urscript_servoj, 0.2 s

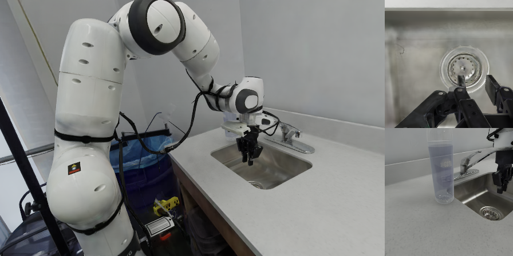R joints 3 22 8 -116 -1 131 15, 548 114 1, -15 2 -99, 6 100 1, 32. Camera 69 -427 430, 40 86 -32, 87 -47 -17
servoj([0.0555, 0.3899, 0.1385, -2.0258, -0.0129, 2.2848, 0.2555])
rq_move(162)

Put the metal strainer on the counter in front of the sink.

servoj([0.0726, 0.4737, 0.1269, -2.0011, -0.0443, 2.3557, 0.2883])
